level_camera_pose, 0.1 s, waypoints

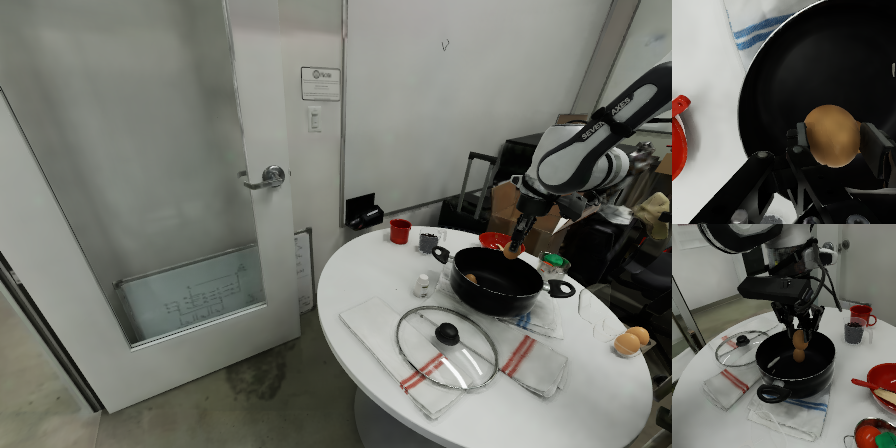R 536 420 676, -2 100 2, -70 0 -71, 39. Camera 602, 1 47 88, 100 -2 0
R634605419498600502430500429039

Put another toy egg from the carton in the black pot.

R631612422500600500430500428000
